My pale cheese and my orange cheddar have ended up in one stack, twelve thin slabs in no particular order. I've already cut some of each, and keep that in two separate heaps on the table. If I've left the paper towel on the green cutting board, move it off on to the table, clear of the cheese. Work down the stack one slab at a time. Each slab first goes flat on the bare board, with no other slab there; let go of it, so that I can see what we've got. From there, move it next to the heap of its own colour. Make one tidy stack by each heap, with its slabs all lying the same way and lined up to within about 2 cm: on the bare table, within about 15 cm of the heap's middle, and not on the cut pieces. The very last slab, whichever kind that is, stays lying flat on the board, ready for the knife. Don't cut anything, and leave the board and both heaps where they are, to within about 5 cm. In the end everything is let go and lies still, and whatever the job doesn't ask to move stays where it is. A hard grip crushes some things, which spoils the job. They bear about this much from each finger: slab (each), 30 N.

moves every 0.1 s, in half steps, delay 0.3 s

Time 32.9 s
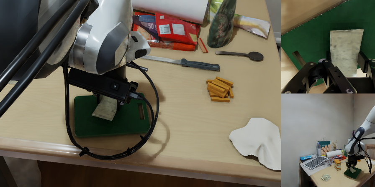C549 R489679397500600502405499531049e462540308

R342504517494506499490
R359506519496506498490
R389520517495506497490
R410534520495506497490
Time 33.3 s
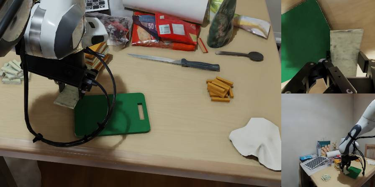C549 R463676401499600502405498531049e452538307

R449550520496504495490
R477562519496504495490
R498558520499504496490
R505548522
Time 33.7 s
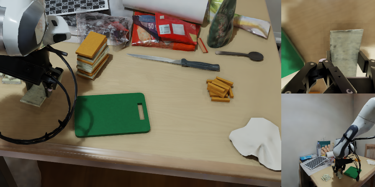C549 R444678401498600501405498532049e446539309

R505530522
R505516522
R504506523
R504504520
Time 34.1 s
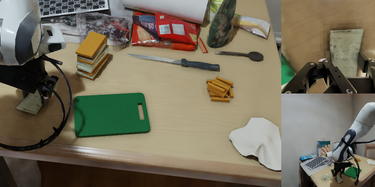C549 R442685401498600500405499532049e444543312

R504506517
R502506509
R503506503
hold
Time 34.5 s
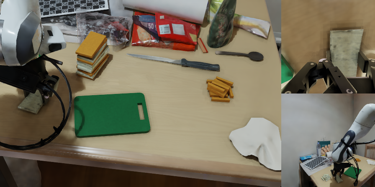C549 R442686403499600501406499533049e444544313

hold
hold
R499502498497500500533
R499502498497500500533
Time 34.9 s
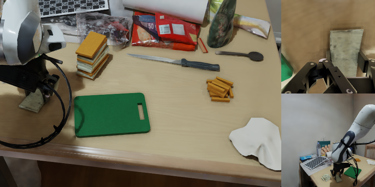C549 R443686404500600501406500533049e444545314

R500502497497500500533
R499500496498500501523
R498496494498500501513
R496494495
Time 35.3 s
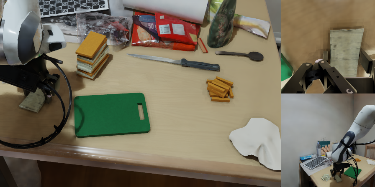C549 R443687404500600501406500533064e444545314

R496492495
R497492497
R499494496
R499494496
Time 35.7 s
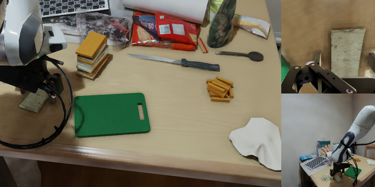C549 R443687404500600500406500534082e444546314

R499494496
R499494496
R499494496
R499480496
R499466496
R511430504
R522398513
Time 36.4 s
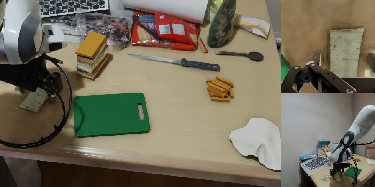C549 R443687404500600500406500534082e444545314

R547376534
R566364554
R588376578
R603396592
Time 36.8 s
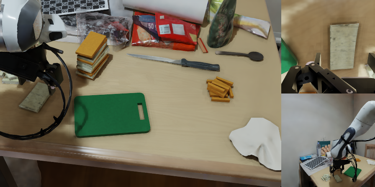C549 R444677406500600500406500534082e445542311

R613436607500498500500
R616470620
R607510622
R595540624
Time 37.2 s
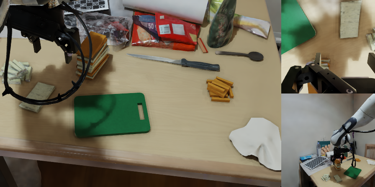C549 R457656415500600500407500536082e450538308

R562572599
R534590576
R508586553
R495570538
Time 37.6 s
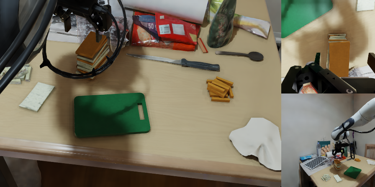C549 R474651427500600500407500537082e456546314

R493544532
R492526528503494500500
R491516526504494502500
R491514523503494500500
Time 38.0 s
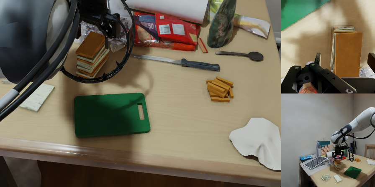C549 R477661432500600498407501537082e458557320

R491516520
R491520518
R492520515
R496516511
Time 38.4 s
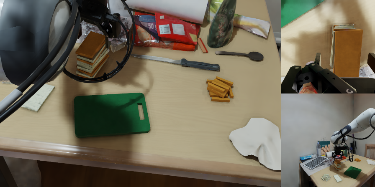C549 R477661434500600499407501536082e458558321

R501508507
R503500503
R503494500
R503494497
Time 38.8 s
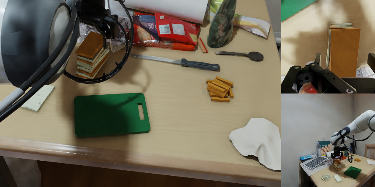C549 R476664435500600499406500534082e458561322

R502496496
R501498494
R499498496
R499498496
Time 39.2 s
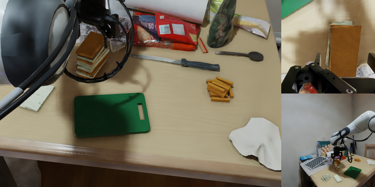C549 R476664436500600500406500534082e457562323

R499498496
R499498496
R499498496
R499498496500502500460
R499498496500502500460
R499498496500502500460
R499498496500502500464
R499498496500502500475
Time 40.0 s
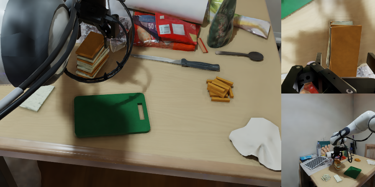C549 R477664436500600500406500534074e457562323

R499498496500502500485
R500498497500502500485
R500498500500500500485
hold
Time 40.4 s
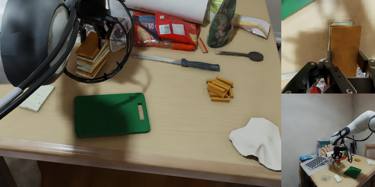C549 R476664436500600499406500534048e457561323

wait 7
R500490503
R500478503
R498462501
R500448500
R500452497
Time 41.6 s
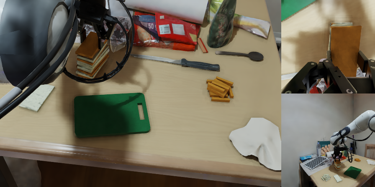C549 R476663435500600499406500534048e457560322

R499460496
R502476496
R502490496
R502498496
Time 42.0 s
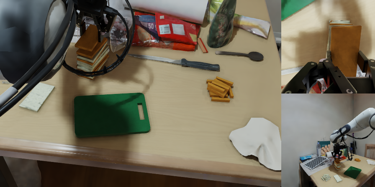C549 R476657436500600501406500534048e457558321

R502502496
R502502496
hold
hold
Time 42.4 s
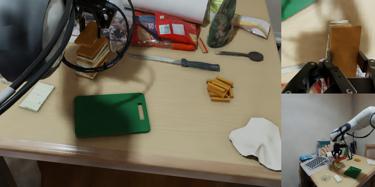C549 R476655436500600500406500534048e457557321

hold
R503500503
R503500503
R503500503
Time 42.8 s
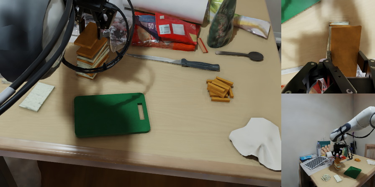C549 R476655435500600499406500534048e457557321

R503500503
R503500503
R503502503
R503502503
R503504503
R501504502
R507506489
R512506474
R524510435
R536512400
R544514362
R547516335
R543532326504494502490
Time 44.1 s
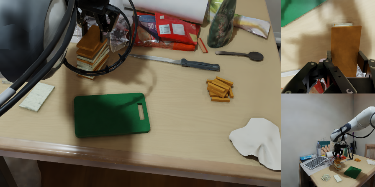C549 R479657432500600498407501535048e458555320

R535548327504494502490
R525562346504494502490
R518570365505494503490
R509568396507494502490
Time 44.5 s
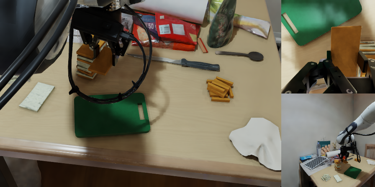C549 R488662415501600498407502537048e460545313

R505564418507494502490
R498554444507496502490
R495546465507496502490
R493536482507496502490
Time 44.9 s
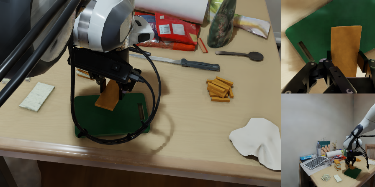C549 R493675398501600497407502536048e462540309

R492530491507496502490
R493518495508496504490
R493510495508496504490
R492502496507496505490
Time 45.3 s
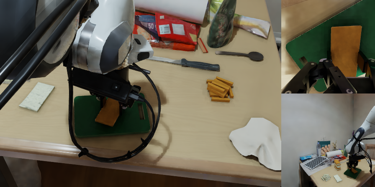C549 R493682393501600497407502535048e462541309

R493502495505498503490
R493502495505498503534
R493502495505498503534
R493500495505498503534
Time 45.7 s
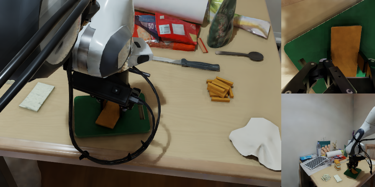C549 R493683393501600497406502535048e463542310

R495500494504498502524
R496496493501498502514
R498494494501500502505
R497492497
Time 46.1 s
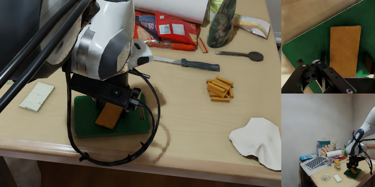C549 R493684393500600499406501535072e463542310

R499490498
R499492498
R499496498
hold
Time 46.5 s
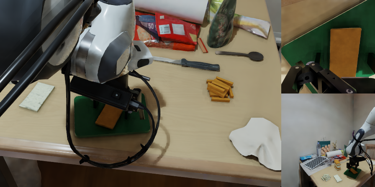C549 R492684393500600500406500534082e463542309

hold
hold
R500488500
R500474500
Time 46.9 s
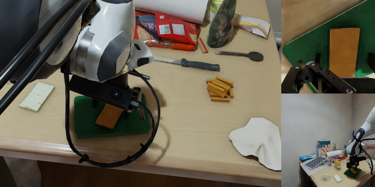C549 R492683393500600500406500534082e463541309

R500454500
R500438497
R499442493
R499450490
R500470487
R501486486
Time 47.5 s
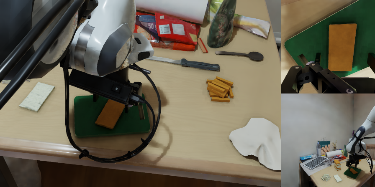C549 R492678394500600502406499534082e462538307

R503496487
R502500490
R504500492
R505500493
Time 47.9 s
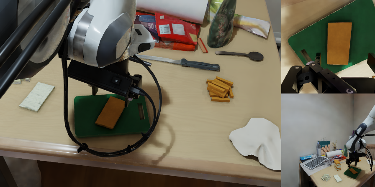C549 R492673394499600502406499534082e462536304

R506498498
R504498502
R503498503
R501498504
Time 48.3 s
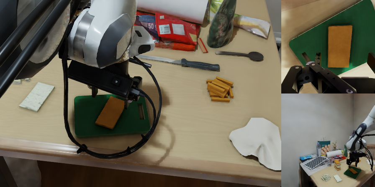C549 R492673392499600500406499535082e462535304

R501498504
hold
hold
hold
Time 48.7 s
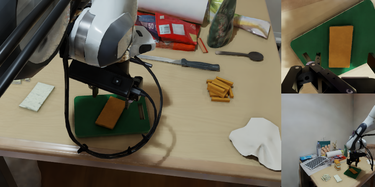C549 R492673392499600500406499534082e462535304

hold
hold
hold
R502518499
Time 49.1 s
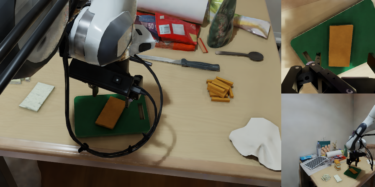C549 R492673392499600500406499534082e462535304

R500532497
R502552496
R502570496502504499500
R504568502
R504560507
R503540510
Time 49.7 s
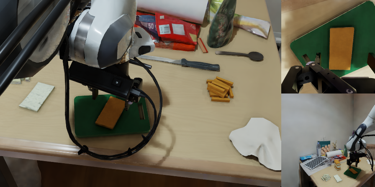C549 R492675391499600498406500534082e462536305

R502524514
R503514516
R501510517
R502510514
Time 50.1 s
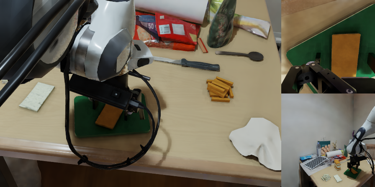C549 R492682390500600497406501535082e462540308

R502510514
R499512511
R498510507
R497506505
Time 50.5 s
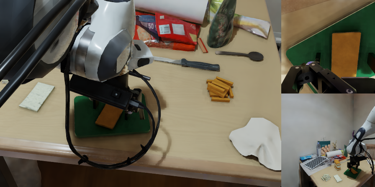C549 R493682391500600499406501535082e463540308

R495502504
R497498503
hold
hold
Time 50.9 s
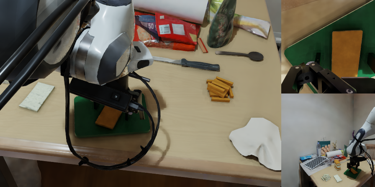C549 R493684391501600500406501535082e463541309

hold
hold
hold
R500498497498498501460
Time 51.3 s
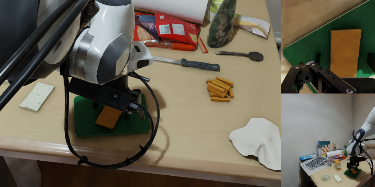C549 R493684392500600500407500536082e463541309

R500498497498498501460
R500498497498498501460
R500500497498498501467
R500498497498498501478
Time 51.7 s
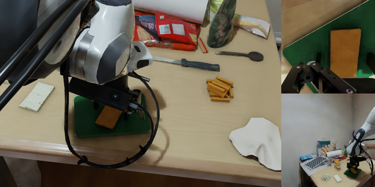C549 R492684392500600500407500536074e463541309

R500500497498498501488
R500500497498498501488
R500500497498498501488
hold
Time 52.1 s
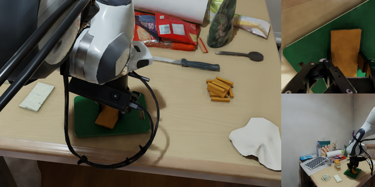C549 R492684392500600500407500536048e463541309

hold
hold
hold
hold
hold
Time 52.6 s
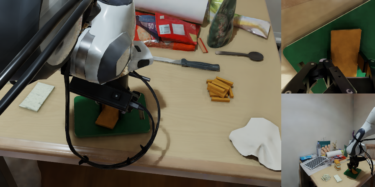C549 R493684392500600500406500535048e463541309

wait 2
R500484500
R500468500
R530446508
R561428517
R610438528
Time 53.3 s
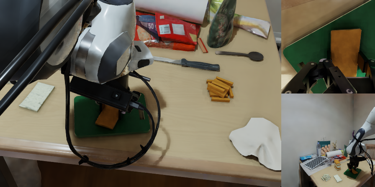C549 R492684392499600500406500535048e463541309

R646458534
R665484542
R672506550500498497490
R661522556
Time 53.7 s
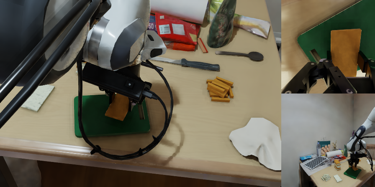C549 R501676394499600499406499535048e466540307

R649530560
R625542560500496497490
R609550555
R571560545
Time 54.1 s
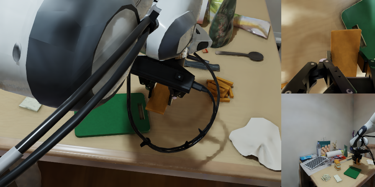C549 R526673398499600500406499535048e476547309

R542568535
R519558529
R508544525
R506524523
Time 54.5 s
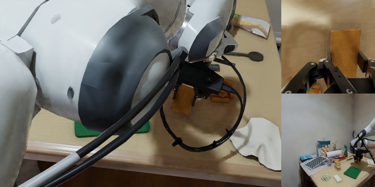C549 R541680402498600499406499534048e483558313

R507510520
R507504520
R505506519
R506504516
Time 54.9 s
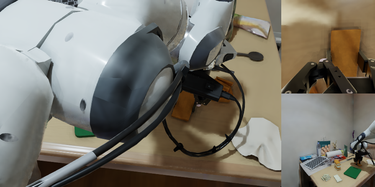C549 R542686403498600498406499534048e485564315

R504504515
R503504513
R502504512
R502504509
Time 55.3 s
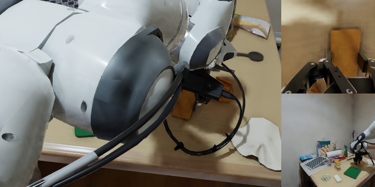C549 R542686404498600499406499534048e485565316

R502504506
R503504503
R503504503
R503504503
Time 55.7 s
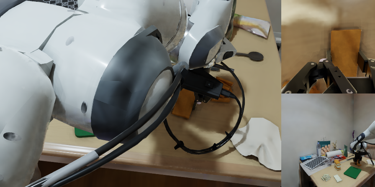C549 R542686405499600499406499534048e485566316

R504504502
R504504502
R504504502
R504504502
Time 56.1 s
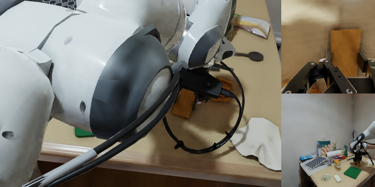C549 R542686405499600499406500533048e484566316

R503504500
R503504500
R503504500
R503504500502500499534
R503504500502500499534
R503504500502500499533
R498500494498500501523
R500500500500500500514
R500500500
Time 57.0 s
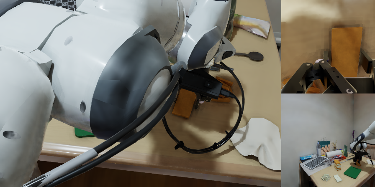C549 R543687406501600501406500533063e484566316

hold
R499496496
R499496496
R498496494
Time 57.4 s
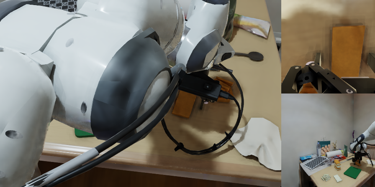C549 R543688407502600502406501533082e484567317

R498486494
R498476494
R498454494
R498434494
R497430490
R493430485
R489446478493500504500
R487462475493500504500
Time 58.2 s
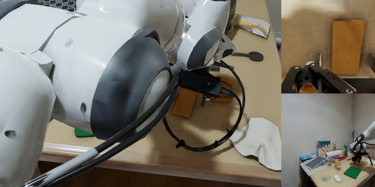C549 R544685409503600504406501533082e484567317

R487472472491500505500
R486478470491500505500
R488478471491500505500
R487478472493500504500
